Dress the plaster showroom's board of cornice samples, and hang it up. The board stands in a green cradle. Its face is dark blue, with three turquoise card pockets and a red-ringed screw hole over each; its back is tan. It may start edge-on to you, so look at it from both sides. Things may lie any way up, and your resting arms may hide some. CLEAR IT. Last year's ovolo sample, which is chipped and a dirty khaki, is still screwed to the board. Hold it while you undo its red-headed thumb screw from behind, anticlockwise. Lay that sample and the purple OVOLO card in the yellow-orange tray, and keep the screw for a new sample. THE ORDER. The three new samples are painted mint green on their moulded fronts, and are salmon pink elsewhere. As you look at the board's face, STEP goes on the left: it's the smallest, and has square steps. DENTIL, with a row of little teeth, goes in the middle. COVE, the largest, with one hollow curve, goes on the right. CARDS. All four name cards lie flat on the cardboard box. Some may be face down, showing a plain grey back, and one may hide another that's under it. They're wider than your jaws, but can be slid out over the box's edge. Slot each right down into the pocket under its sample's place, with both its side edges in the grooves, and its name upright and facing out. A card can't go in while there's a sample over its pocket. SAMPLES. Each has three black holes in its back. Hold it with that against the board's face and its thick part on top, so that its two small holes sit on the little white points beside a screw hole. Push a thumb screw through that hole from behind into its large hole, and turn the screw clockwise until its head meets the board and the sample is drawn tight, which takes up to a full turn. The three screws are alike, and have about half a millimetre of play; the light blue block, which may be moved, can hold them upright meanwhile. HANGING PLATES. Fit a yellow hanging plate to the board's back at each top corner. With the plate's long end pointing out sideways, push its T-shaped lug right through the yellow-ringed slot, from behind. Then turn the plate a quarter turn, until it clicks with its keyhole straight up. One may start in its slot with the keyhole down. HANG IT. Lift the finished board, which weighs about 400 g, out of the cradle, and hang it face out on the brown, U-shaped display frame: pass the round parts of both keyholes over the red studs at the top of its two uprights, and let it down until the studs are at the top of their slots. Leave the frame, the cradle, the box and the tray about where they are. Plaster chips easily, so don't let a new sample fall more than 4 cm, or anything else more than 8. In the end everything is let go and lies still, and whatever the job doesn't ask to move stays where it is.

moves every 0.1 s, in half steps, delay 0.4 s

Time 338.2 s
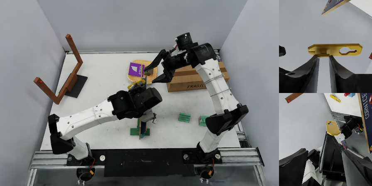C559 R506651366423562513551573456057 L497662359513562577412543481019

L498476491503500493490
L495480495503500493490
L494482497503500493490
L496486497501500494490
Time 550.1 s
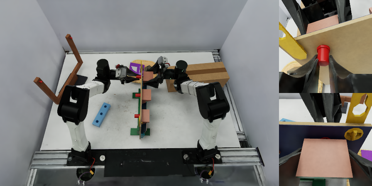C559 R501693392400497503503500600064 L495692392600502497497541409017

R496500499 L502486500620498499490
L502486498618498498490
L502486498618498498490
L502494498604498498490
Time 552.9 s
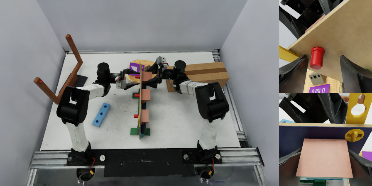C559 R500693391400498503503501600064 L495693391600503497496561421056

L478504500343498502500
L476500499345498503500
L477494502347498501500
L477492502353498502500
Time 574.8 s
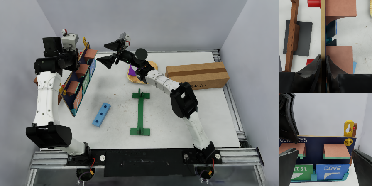C559 R445654403409466524524506597089 L415663394508565576599506485008

R472536499505506497500 L463548554512520480493
R491522506504504499500 L484502550519518483493
R495514505 L508474542525520485493
R495516505 L528466534523520484493
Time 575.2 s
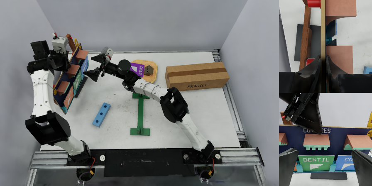C559 R427666393407472525525503597089 L400674400510564576598506482008

R495516503 L535468531520520481493
R495514503 L535468531520518481493
R496512501 L535468531519518483493
L533470529519518483493
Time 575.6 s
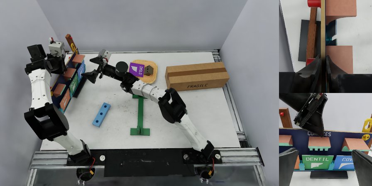C559 R426668393407474527527502596089 L392681402510566574598505483008

R500492498 L530472526515516485493
R500488498 L527476517513512486493
R500488498 L522480510509510487493
R500492498 L518484503506508491493
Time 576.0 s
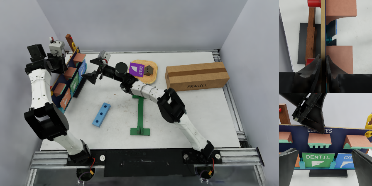C559 R425671394407475527527502596089 L393680403513564576598504480008

L514488501503506494493
L509492498
L503496496
hold
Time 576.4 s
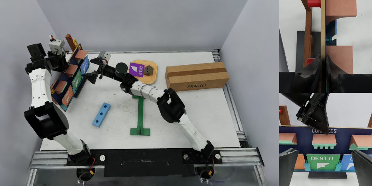C559 R425670394408473527527501596089 L395678406519559578597501476008

hold
hold
L495498505
L490498512
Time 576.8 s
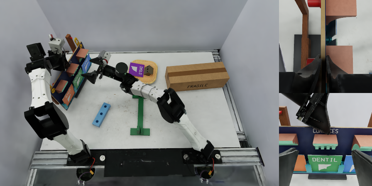C559 R425670394408472527527500596089 L396677407522558579597499474008

L486498520
L484506521
L490516512
L489520504494500501493
L488518500494500501493
L482514499
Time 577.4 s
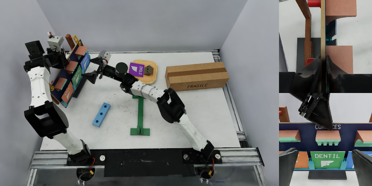C559 R425670394408472527527500596089 L395674409521556580597501474008

L477512502
L477514502
L481514502
L490516500496504501493
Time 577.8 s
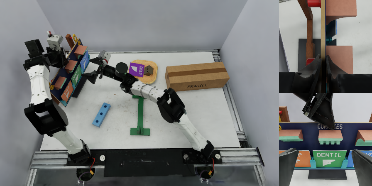C559 R425670394408472527527500596089 L394675411521556580597500474008

L496514497496506501493
L501514496496506501493
L501514496496504501493
L500514498
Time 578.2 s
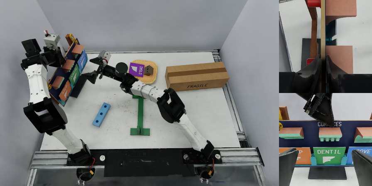C559 R425670394408472527527501596089 L390675412520556580597500476008

L498514498
L498514498
L498512498
L500506498
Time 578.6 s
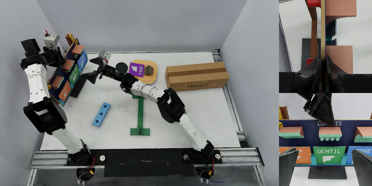C559 R425670394408473527527501596089 L390675412521556580597500475008

hold
hold
hold
L501496504
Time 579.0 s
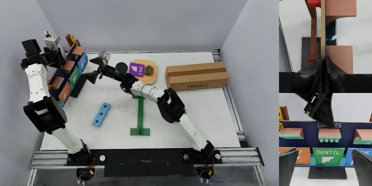C559 R425670394408473527527501596089 L390677411521558579597500474008

L500494508502502500493
L500494508
L501496506
L501500504
L504500503
hold
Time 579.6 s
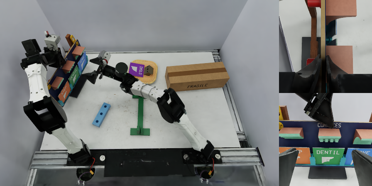C559 R425670394408473527527501596089 L390676412521558579597500474008

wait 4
L501500504
L499500506
L499498506500498500493
L497496506500496500493
L495494503
L491494502500492500493
L491496502500492500493
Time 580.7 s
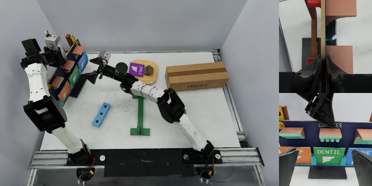C559 R425670394407473527527501596089 L390677412522558579596500473008

L492498500500490500493
L489498502500490500493
L487498502500488500493
L485498501500488502493
